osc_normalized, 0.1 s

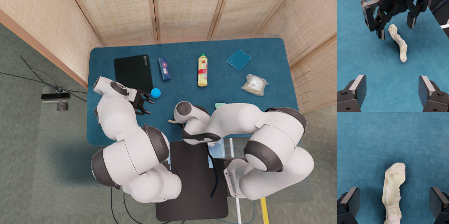R 325 89 32, 1 0 -100, -98 -20 -1, 69. L 388 269 153, -21 -68 -70, -95 30 0, 53. Camera 125 168 1183, 22 -1 -98, -5 -100 0

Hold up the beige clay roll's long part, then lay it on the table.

[-0.001, 0.002, 0.002, 0.002, 0.003, 0.001, -0.41, 0.000, 0.000, 0.000, 0.000, 0.000, 0.000, -0.25]
